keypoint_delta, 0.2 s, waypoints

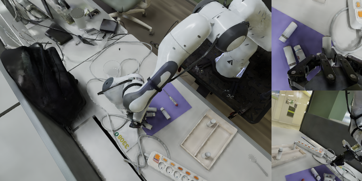R 35 918 270, 48 84 -26, -45 -2 -89, 22. Camera 983, -1 89 46, 100 1 0

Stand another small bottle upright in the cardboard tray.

R509491504488501484508503524
